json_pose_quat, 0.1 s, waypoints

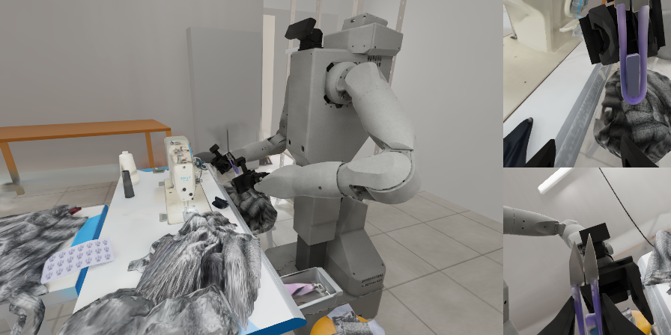R 408 -93 166, -10 95 31, 83 25 -50, 20. L 405 -21 104, 24 -92 -30, -93 -31 21, 50. Camera 684 955 537, -32 -88 -34, -94 34 0
{"right": {"position": [0.408, -0.093, 0.166], "rotation": [0.728, -0.498, -0.312, -0.354], "gripper": 0.020}, "left": {"position": [0.405, -0.021, 0.104], "rotation": [0.409, 0.690, -0.420, 0.424], "gripper": 0.050}}

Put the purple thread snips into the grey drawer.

{"right": {"position": [0.408, -0.093, 0.167], "rotation": [0.727, -0.500, -0.313, -0.352], "gripper": 0.000}, "left": {"position": [0.388, -0.028, 0.115], "rotation": [0.471, 0.654, -0.348, 0.479], "gripper": 0.051}}
